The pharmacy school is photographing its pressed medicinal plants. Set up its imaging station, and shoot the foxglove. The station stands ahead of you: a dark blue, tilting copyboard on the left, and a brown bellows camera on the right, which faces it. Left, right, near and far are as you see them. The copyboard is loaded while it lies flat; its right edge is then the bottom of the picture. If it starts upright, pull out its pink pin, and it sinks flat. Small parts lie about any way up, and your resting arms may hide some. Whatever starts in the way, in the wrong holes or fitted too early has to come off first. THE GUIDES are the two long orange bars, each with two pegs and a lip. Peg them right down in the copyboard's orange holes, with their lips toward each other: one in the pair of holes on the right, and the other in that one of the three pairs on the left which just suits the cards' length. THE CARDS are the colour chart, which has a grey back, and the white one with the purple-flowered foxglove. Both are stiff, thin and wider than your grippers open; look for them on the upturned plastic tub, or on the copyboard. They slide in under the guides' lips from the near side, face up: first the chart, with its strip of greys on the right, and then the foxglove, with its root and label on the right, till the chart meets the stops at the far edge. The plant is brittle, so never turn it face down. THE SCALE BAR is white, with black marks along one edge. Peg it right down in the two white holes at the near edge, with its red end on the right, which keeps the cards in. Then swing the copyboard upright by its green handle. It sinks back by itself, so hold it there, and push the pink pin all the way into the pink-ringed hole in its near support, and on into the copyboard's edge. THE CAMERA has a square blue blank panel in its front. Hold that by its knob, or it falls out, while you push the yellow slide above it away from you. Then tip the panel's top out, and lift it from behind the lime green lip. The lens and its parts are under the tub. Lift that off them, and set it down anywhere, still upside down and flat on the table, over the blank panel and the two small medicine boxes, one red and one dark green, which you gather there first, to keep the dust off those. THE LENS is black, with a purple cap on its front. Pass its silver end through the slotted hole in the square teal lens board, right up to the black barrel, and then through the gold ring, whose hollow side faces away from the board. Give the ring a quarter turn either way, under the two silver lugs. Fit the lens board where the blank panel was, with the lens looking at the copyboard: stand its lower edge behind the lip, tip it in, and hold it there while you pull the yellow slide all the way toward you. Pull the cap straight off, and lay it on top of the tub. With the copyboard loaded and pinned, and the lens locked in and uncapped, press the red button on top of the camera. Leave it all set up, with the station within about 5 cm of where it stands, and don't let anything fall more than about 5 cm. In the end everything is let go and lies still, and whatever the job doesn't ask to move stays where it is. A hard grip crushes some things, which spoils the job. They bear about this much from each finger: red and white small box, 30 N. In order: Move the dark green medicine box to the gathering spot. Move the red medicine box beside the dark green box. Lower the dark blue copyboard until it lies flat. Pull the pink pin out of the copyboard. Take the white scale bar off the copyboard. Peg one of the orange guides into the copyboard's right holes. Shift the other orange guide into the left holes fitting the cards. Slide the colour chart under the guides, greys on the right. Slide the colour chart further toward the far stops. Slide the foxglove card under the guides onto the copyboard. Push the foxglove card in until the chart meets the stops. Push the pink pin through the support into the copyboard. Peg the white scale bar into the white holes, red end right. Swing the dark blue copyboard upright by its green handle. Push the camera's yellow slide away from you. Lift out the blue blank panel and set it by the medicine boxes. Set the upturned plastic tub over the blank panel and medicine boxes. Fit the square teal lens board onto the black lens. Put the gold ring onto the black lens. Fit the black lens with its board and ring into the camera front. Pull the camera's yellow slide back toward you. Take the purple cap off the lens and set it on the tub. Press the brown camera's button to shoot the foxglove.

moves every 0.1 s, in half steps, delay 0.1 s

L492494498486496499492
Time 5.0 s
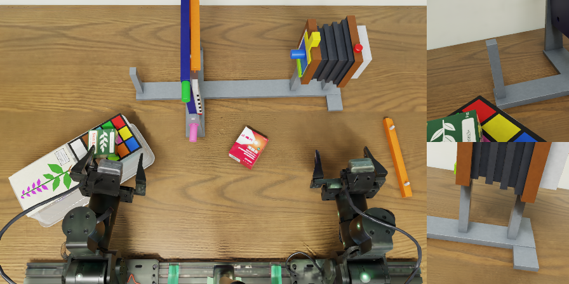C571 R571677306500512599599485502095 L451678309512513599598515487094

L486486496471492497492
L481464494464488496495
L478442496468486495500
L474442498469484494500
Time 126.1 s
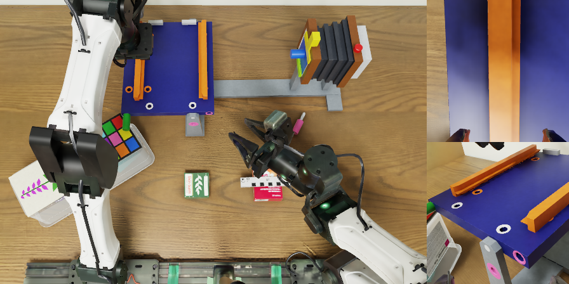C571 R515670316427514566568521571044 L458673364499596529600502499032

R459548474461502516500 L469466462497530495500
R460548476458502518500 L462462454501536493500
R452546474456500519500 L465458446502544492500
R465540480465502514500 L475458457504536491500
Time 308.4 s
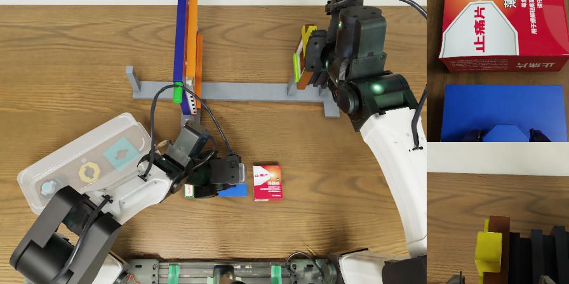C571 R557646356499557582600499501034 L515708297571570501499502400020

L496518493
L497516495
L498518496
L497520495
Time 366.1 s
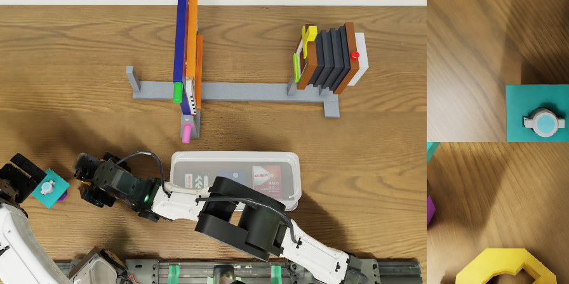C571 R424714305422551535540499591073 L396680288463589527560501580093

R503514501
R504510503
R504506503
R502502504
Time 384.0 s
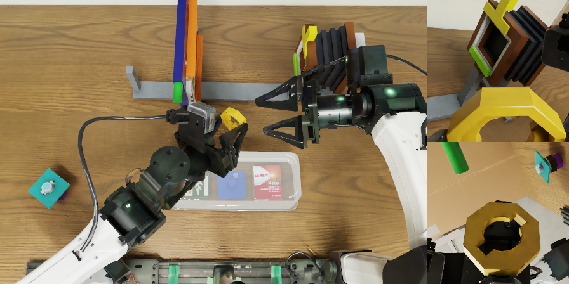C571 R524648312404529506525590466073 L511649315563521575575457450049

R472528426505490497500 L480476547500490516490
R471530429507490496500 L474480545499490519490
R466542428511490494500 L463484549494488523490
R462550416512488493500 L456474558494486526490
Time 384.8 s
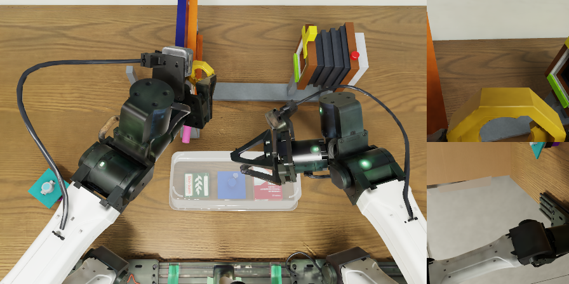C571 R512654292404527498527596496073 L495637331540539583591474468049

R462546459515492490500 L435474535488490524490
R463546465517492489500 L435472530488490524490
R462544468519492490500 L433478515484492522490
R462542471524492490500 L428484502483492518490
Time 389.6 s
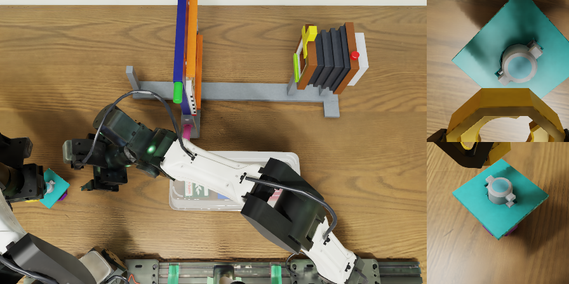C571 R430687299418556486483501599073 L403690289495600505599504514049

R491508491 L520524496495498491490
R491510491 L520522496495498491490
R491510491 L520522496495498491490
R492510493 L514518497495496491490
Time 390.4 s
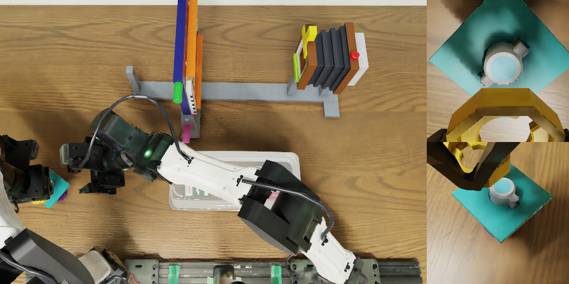C571 R429688298419557487484499599073 L405693288499600502599501515049

hold
hold
L498508513
L495516521499502498490
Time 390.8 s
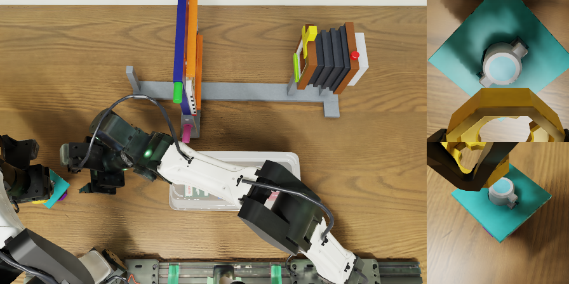C571 R429688298419557487484500599073 L406693289499600503599501515049

L495518521
L496516518
L494510519
L493510517503500501490
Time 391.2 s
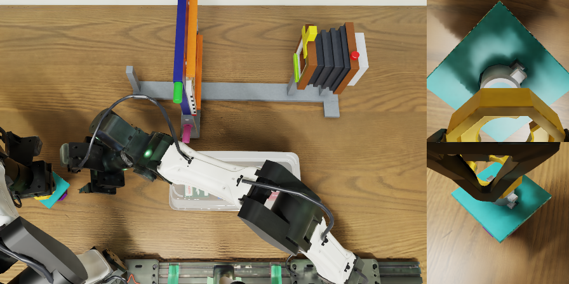C571 R429688298419557487484500599073 L405696292500600502599500514049

L494508514
L496510509
L498512505
L500516500
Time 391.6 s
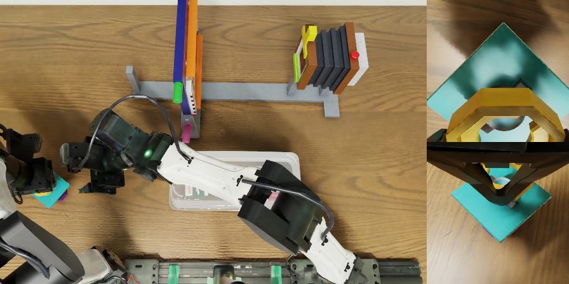C571 R429688298419557487484500599073 L404697294499600503599500514049

L502516499
L502512499
L500506500
hold
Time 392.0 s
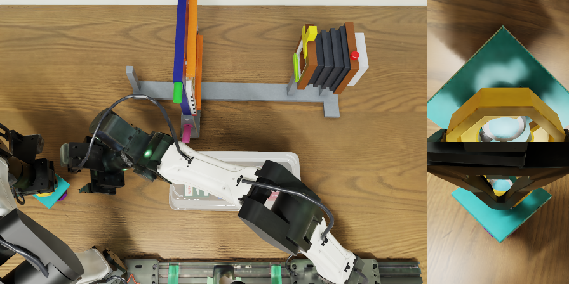C571 R429688298419557487484500599073 L405699294499600503599500514049

hold
hold
hold
hold
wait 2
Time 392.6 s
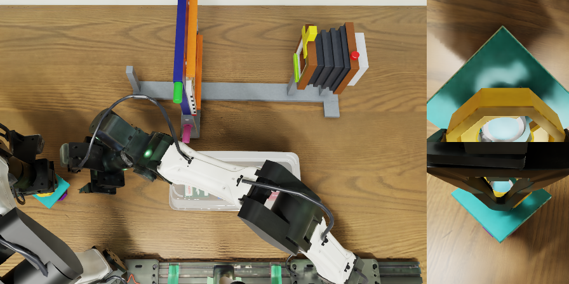C571 R429688298419557487484500599073 L405700294500600503599500514049

hold
L500506500
L500510500
L501514497
L501514497
L499516498
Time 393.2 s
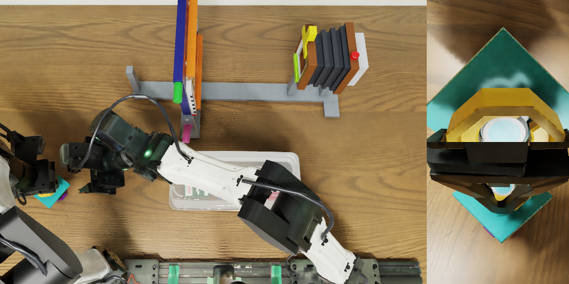C571 R429688298419557487484500599073 L405701294499600503599500514049

L498516496
L498510496
L498504496
hold
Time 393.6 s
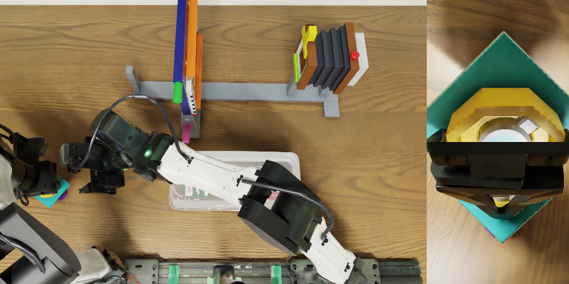C571 R429688298419557487484500599073 L405703294500600503599500514049

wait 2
L499504498
L499508498
L500506500
L500506500
L500506500
L500506500
L499506498
L499506498
L500506500
L500506500
L500504500499494498490
L500502500499488498490
L500502500500478500490
L501502502500468500490
L500502500499456498490
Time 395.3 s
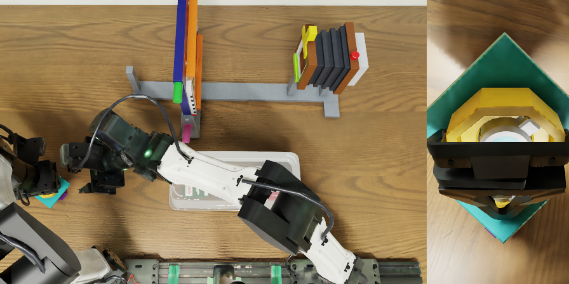C571 R429688298419557487484500599073 L405703294499600503598500519049

L499502498499448498490
L501502497499444498490
L501502497499440498490
L501502497500440500490
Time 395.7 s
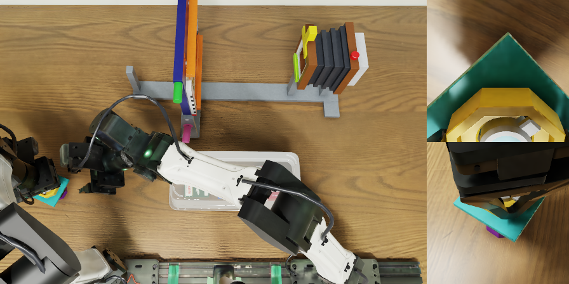C571 R429688298419557487484500599073 L404704294499600503591499541049

L501502497500438500490
L501502497500438500490
L503502496500438500490
L503502496500440500490
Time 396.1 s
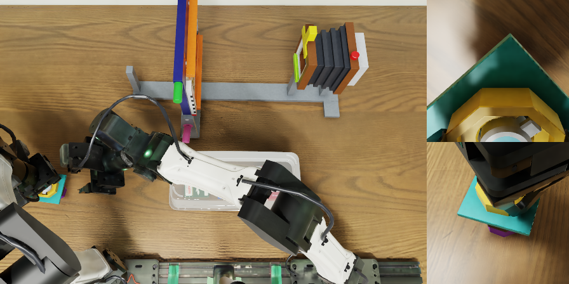C571 R429688298419557487484500599073 L404704294499600503576499565049

L504502498499440498490
L504502498499440498490
L504502498500438500490
L504502498500438500490
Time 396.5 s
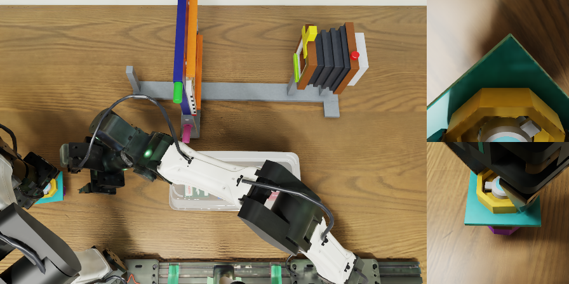C571 R429688298419557487484500599073 L404704294498600502554499584049

L505502497500440500490
L505500497498440501490
L505502497498440501490
L504502498498440501490
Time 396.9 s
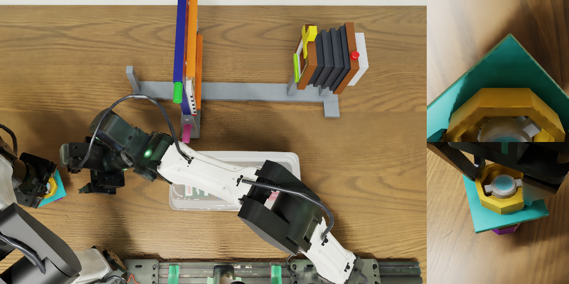C571 R429688298419557487484500599073 L404704294498600502528499596049

L504500498498440501490
L504502498498440501490
L504502498498440501490
L503500496498456501490
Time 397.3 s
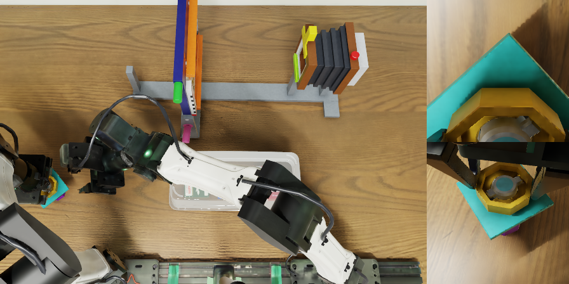C571 R429688298419557487484500599073 L404704294498600502500498600049

L504502495498474501490
L503502496496486502490
L503500496496494502490
L503500496
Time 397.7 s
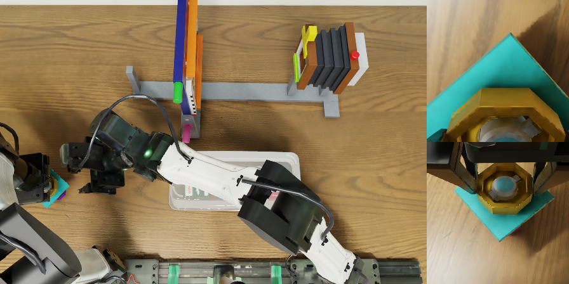C571 R429688298419557487484500599073 L404704294498600501486498599049

L503500496
L502500495
L502500495
L502502495496500502532
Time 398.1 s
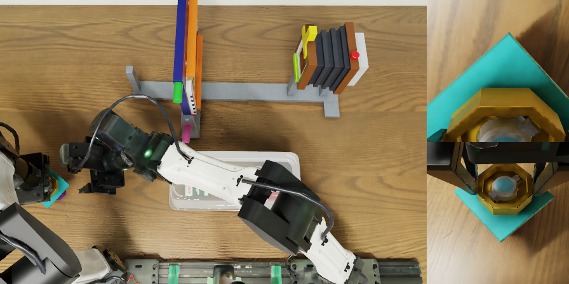C571 R429688298419557487484500599073 L404704294498600501485498599049

L502500495498500501532
L500500496498500501519
L496496497
L496496500
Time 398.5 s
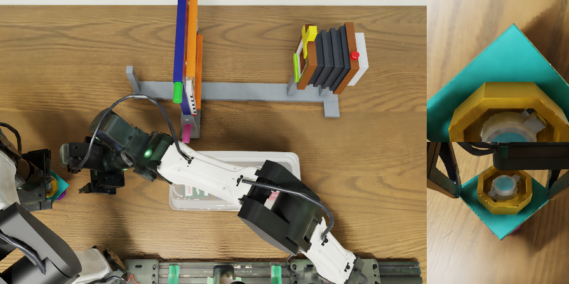C571 R429688298419557487484500599073 L405704294498600500485499599080

L496496500
L496496500
L496496502
L496496502
L496496502
L496496502
L496496502
L496496502
L496496502
L497496504
L497496504
L497498504
L497498504
hold
L499494503501500502500
L497490504504500503500
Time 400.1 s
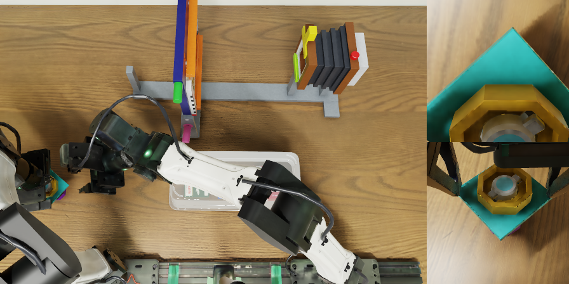C571 R429688298419557487484500599073 L404704294497600500485499599080

L496464505505500504500
L494438506505500504500
L493418513509504509500
L494414519513508511500
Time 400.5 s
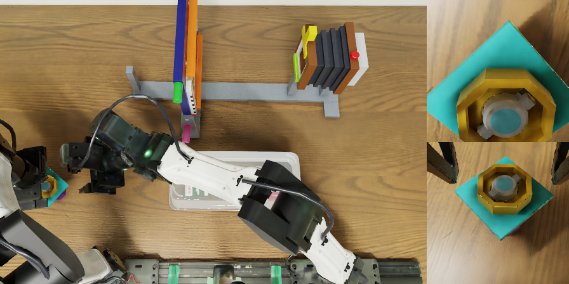C571 R429688298419557487484500599073 L404697294496600501485498599080

L498442513509508509500
L500444518510514510500
L503440523511520512500
L503434528512524514500
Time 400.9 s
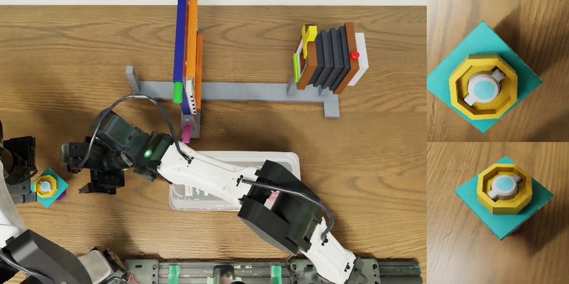C571 R429688298419557487484500599073 L403686297491599508488491599080

L503426530516528517500
L505426531515530519500
L506446524510526515500
L506442524513526516500
